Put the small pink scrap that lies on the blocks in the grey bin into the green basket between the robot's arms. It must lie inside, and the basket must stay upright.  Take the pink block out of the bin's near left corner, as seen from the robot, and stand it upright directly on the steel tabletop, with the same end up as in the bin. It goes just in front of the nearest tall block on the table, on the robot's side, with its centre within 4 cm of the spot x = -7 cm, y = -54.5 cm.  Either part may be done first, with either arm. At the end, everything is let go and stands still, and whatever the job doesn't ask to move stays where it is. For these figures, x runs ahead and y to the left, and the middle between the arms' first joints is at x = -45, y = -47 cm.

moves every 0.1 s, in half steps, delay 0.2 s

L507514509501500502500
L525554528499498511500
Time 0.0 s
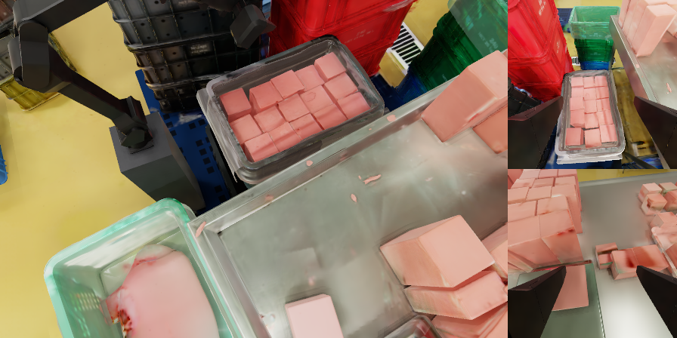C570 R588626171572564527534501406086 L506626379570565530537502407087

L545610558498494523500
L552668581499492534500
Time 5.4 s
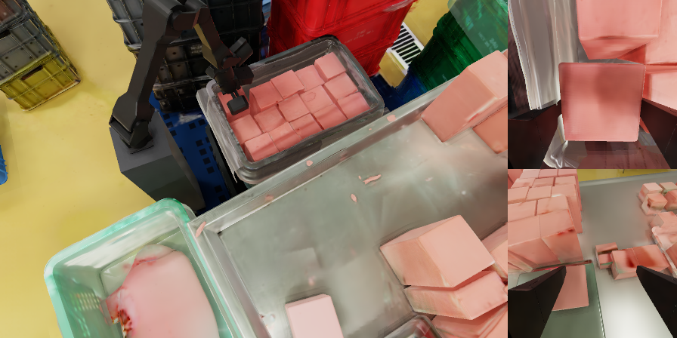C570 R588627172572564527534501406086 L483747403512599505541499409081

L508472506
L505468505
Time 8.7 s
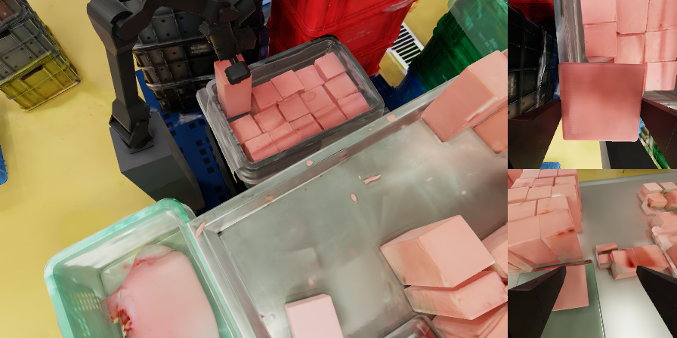C570 R588627172572564527534501406086 L485707404512599504541499409081

L502496501
hold
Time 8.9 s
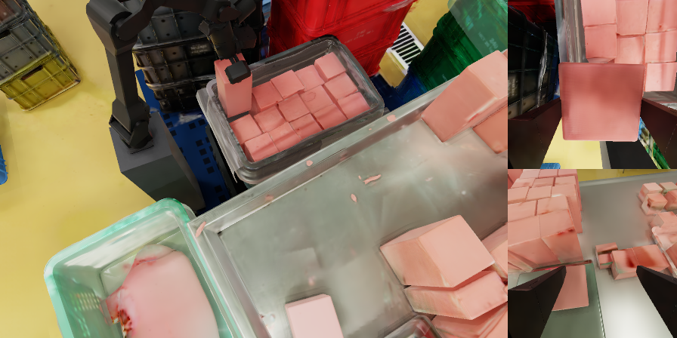C570 R588627172572564527534501406086 L485706404512599505541499409081

hold
hold
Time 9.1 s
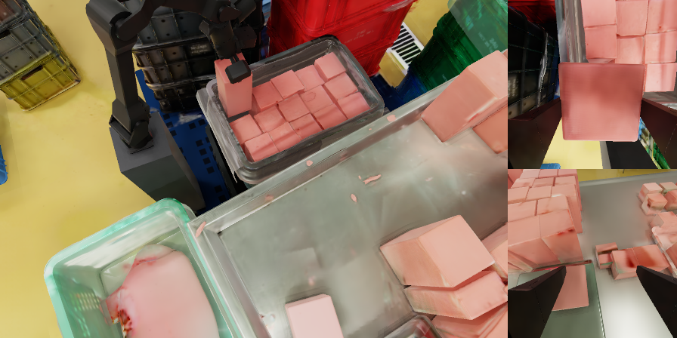C570 R588627172572564527534501406086 L485706404513599505541499409081

hold
L509490493
L532462481501506498490
L562422455504512493490
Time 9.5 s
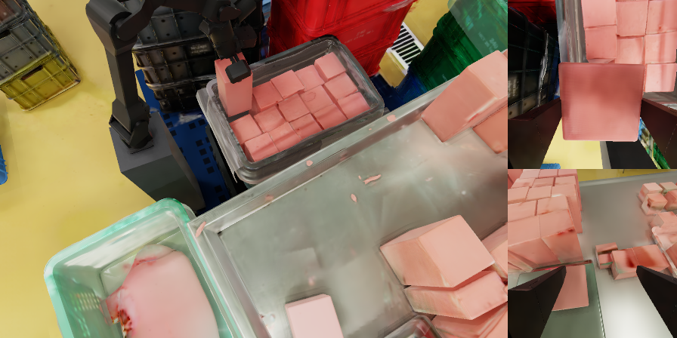C570 R588627172572564527534501406086 L486706404513599505541500409081

L583382427507518488490
L587352395508520483490
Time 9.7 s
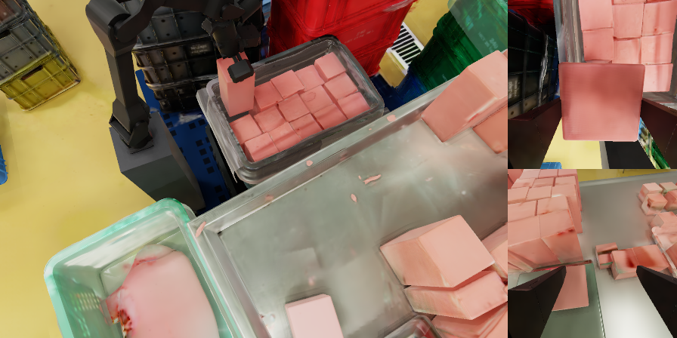C570 R588626172572564527534501406086 L489702402513599506539500408081

L572332365505522482490
L545322342505524480490
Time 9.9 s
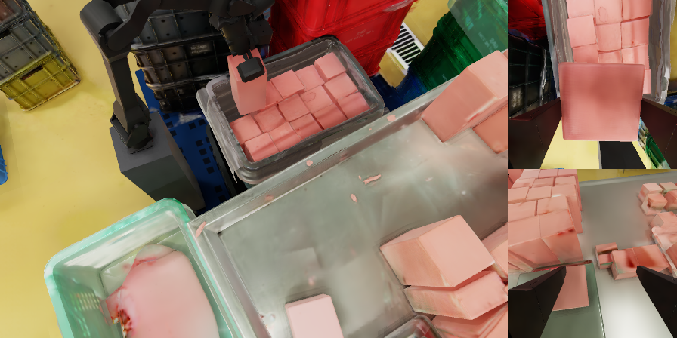C570 R588626172572564527534501406086 L498689394518598507533501405081

L511322331502526479490
L475332339498524480490
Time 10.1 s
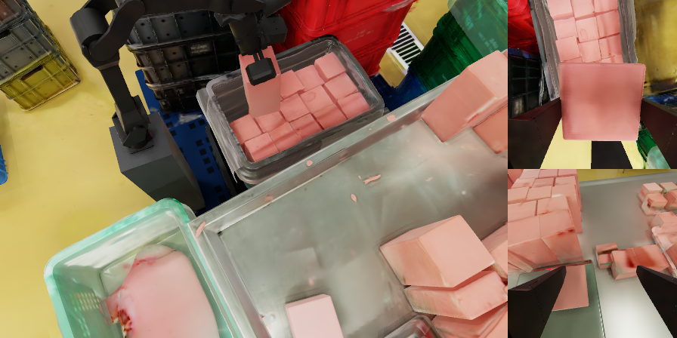C570 R588626172572564527534501406086 L505672380524597508525501403081

L450352358495522481490
L435380387495518483490
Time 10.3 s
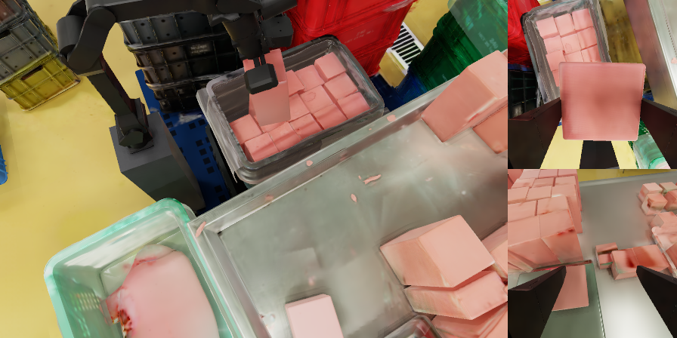C570 R588626172572564527534501406086 L506654363532595506516500401081

L440414421496514487490
L461448457498508492490
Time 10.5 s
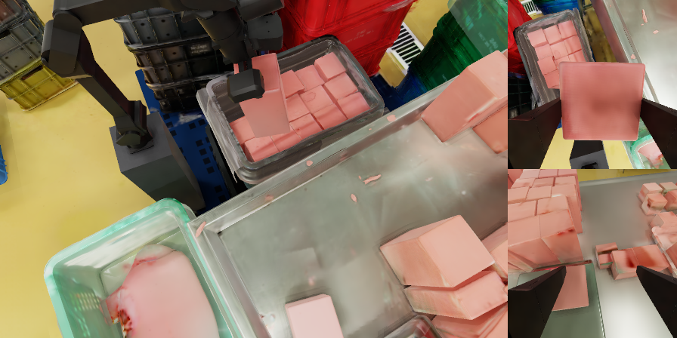C570 R588627172572564527534501406086 L500640349538593501509498400081

L486480485
L499496498
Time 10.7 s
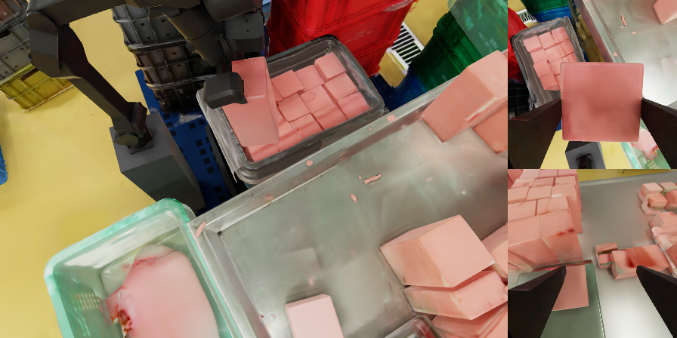C570 R588627172572564527534501406086 L495632342541591499504496400081

hold
hold
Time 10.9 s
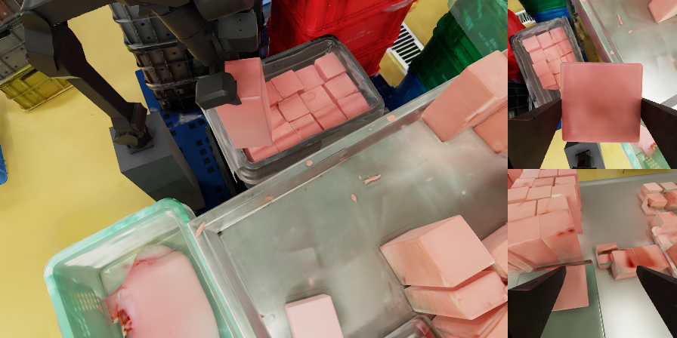C570 R588627172572564527534501406086 L493631341541591498504497400081

hold
L504498499
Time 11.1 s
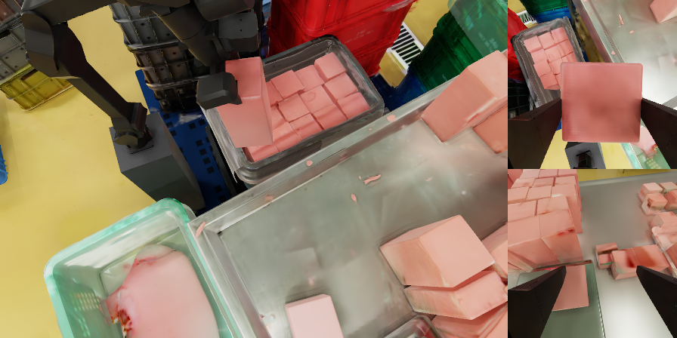C570 R588627172572564527534501406086 L493631342541591499504497400081

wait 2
L509500495499502498490
L536498480500508492490
L568498454500518485490
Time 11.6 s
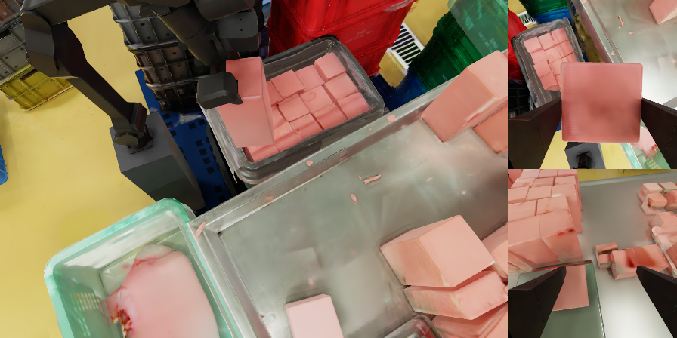C570 R588627172572564527534501406086 L494631342542591499504497400081

L595498425498526480490
L613500398497532476490
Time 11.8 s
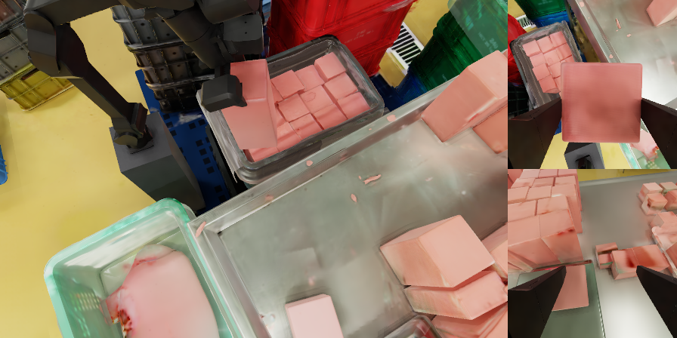C570 R588627172572564527534501406086 L498631339544590498500497400081

L618502371496536472490
L611506348496538470490
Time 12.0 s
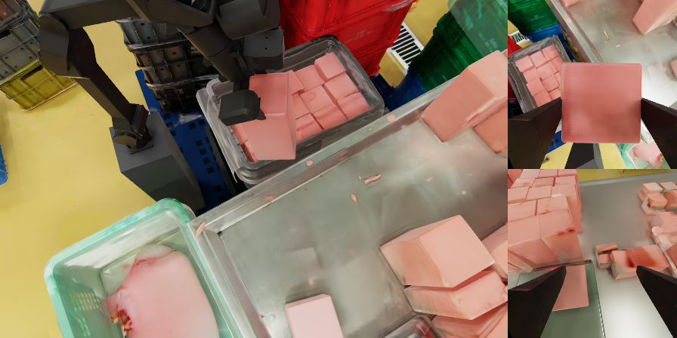C570 R588627172572564527534501406086 L508632331550586493491497400081

L597506336493538469490
L577504331492536471490
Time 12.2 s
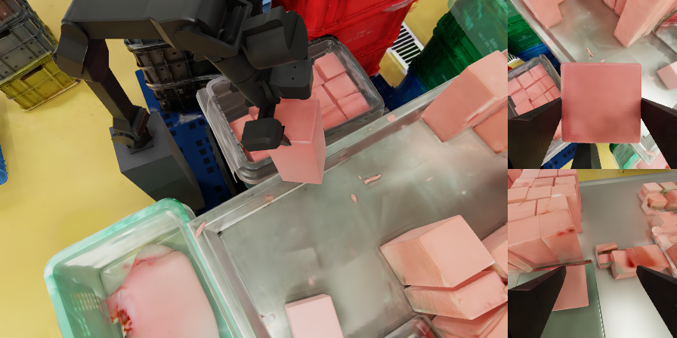C570 R588627172572564527534501406086 L520634318556582485478497403081

L556504337490532474490
L537502357491528476490
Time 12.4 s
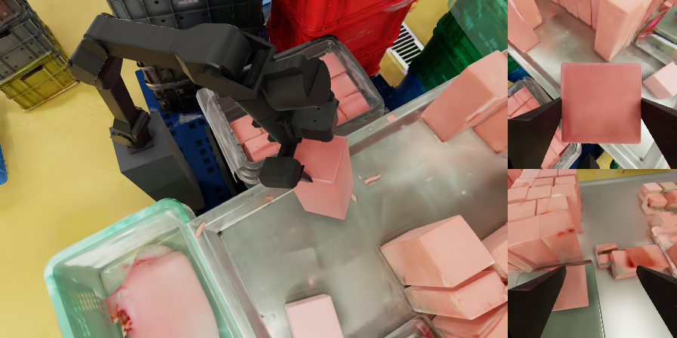C570 R588627172572564527534501406086 L530636301561576476465498406081

L521500388493520481490
L511494435495512489490
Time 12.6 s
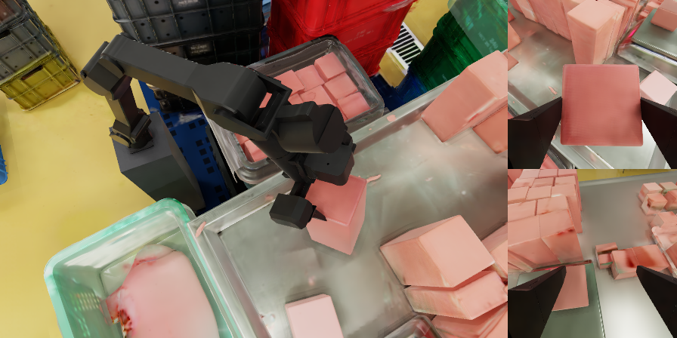C570 R588627172572564527534501406086 L535638285563570467455499411081

L504488476496504493490
L501488498
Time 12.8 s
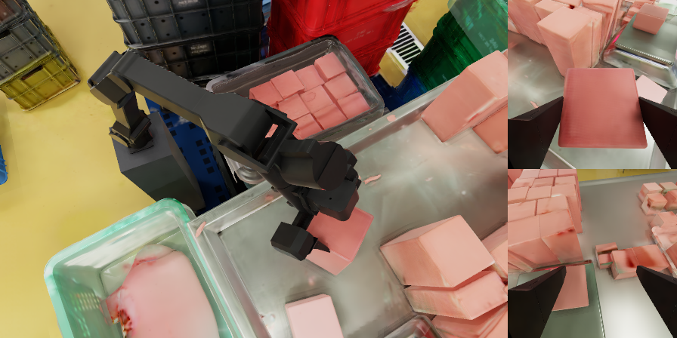C570 R588627172572564527534501406086 L536641275563567461448499415081

L501490502
L498490499
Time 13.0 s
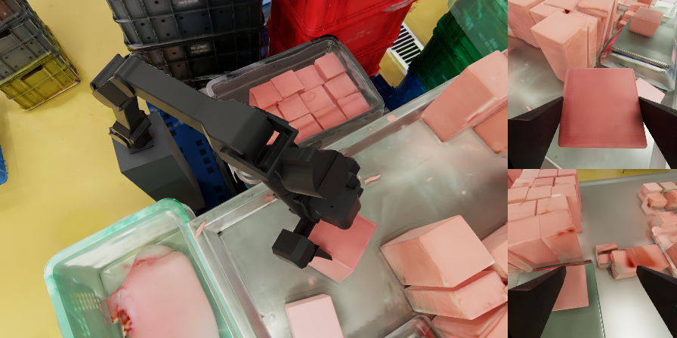C570 R588627172572564527534501406086 L537640273564565460447499415081

L500488500
L500488500
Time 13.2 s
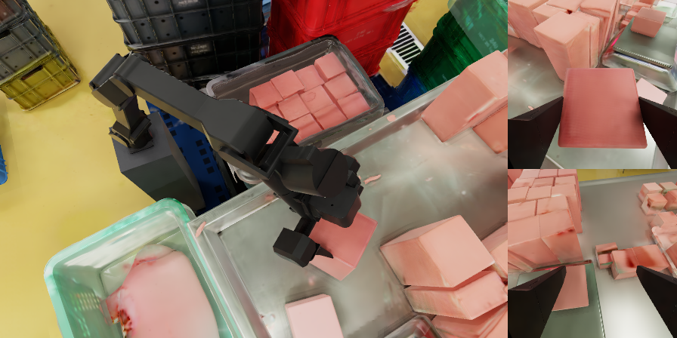C570 R588627172572564527534501406086 L537640274565565461448500414081

L500490500
L498496499
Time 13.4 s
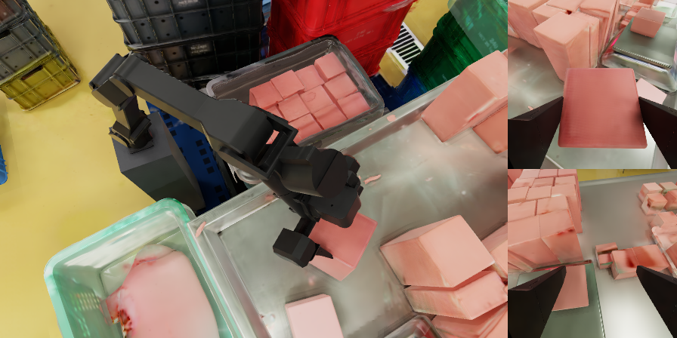C570 R588627172572564527534501406086 L537640274565565460448500415081

hold
hold
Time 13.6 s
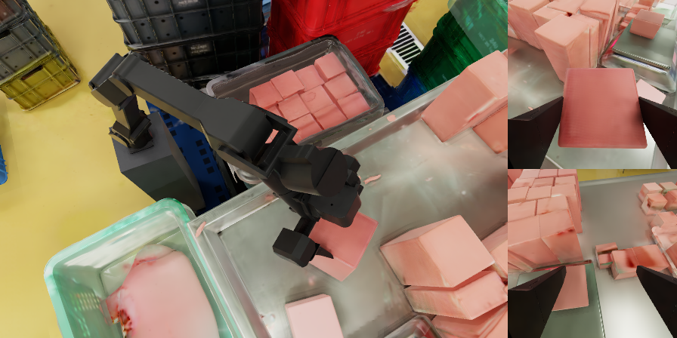C570 R588627172572564527534501406086 L537639274565565460448500415081

hold
hold
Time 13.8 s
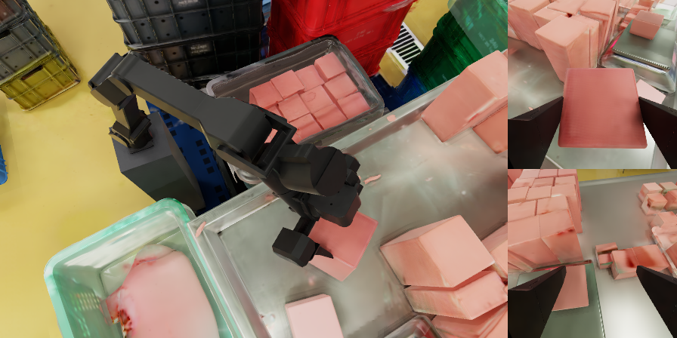C570 R588627172572564527534501406086 L537639274565564460448500415081

L511504495
L521506488
L524508483
L525506485
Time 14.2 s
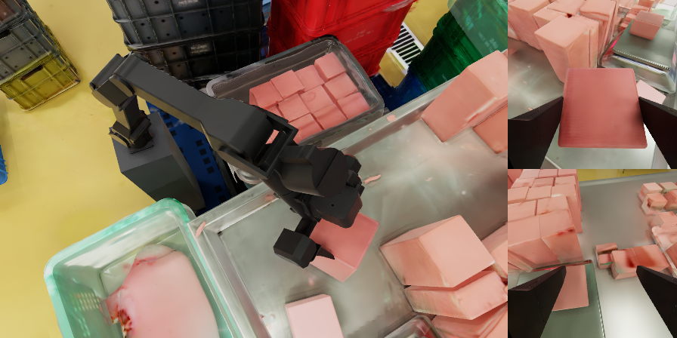C570 R588627172572564527534501406086 L538639273565564460448500415081

L525504485
L525506485
